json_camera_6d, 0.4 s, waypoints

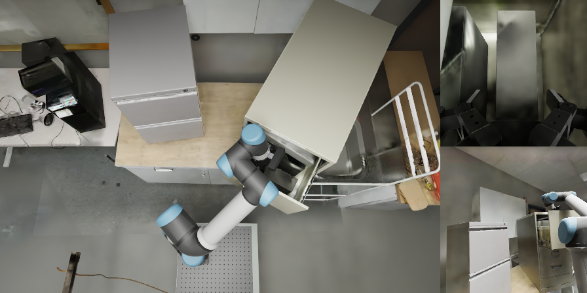R 196 91 1115, 31 47 83, -49 83 -28, 85. Camera 1720, 0 -30 -95
{"arm": {"position": [0.196, 0.091, 1.115], "rotation": [0.815, 0.320, -0.483, -0.490, 0.825, -0.280], "gripper": 0.085}}

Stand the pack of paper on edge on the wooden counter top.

{"arm": {"position": [0.211, 0.116, 1.154], "rotation": [0.813, 0.323, -0.484, -0.490, 0.829, -0.269], "gripper": 0.085}}
